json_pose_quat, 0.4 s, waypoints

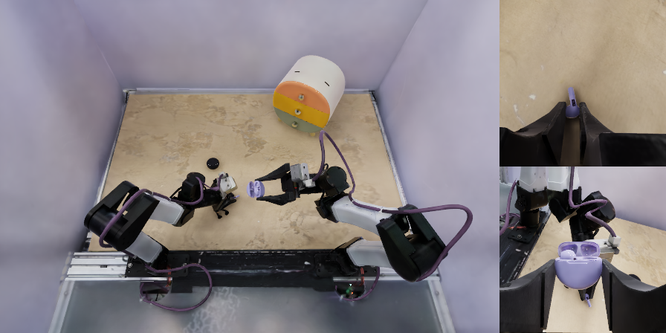R 174 -22 225, -12 98 13, 97 9 24, 49. L 233 69 19, 37 -82 -45, -91 -41 1, 16. Camera -156 15 951, 49 -1 -87, 0 -100 1
{"right": {"position": [0.174, -0.022, 0.225], "rotation": [0.497, -0.373, -0.545, -0.563], "gripper": 0.049}, "left": {"position": [0.233, 0.069, 0.019], "rotation": [0.288, 0.716, -0.459, 0.440], "gripper": 0.016}}

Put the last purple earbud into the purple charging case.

{"right": {"gripper": 0.007}, "left": {"position": [0.234, 0.071, 0.026], "rotation": [0.284, 0.712, -0.462, 0.446], "gripper": 0.009}}
